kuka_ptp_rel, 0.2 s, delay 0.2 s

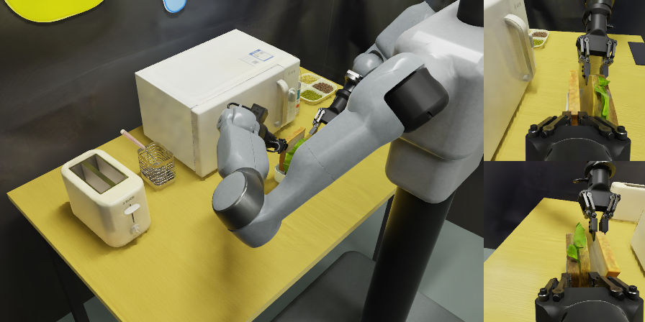R joints 21 38 -106 90 49 33 -27, 371 -53 99, -4 87 -49, 98 12 14, 29. L joints 28 -41 27 -97 -24 21 46, 407 30 115, 8 -76 -64, -99 -12 2, 12. Camera -313 924 1018, 54 -54 -64, -70 -71 0

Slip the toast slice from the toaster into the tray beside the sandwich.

R: GRIP(0.0)
L: PTP_REL {A1 0.16, A2 -0.13, A3 0.14, A4 0.39, A5 0.15, A6 -0.43, A7 -0.07}
L: GRIP(0.0)
